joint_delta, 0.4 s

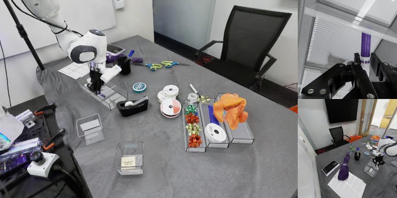R joints -19 28 23 -137 -4 152 -116, 427 73 30, -22 15 -96, -86 -50 11, 25. Camera 267 -737 620, 40 64 -66, 82 -57 -7

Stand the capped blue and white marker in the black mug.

R509498491497497514492499
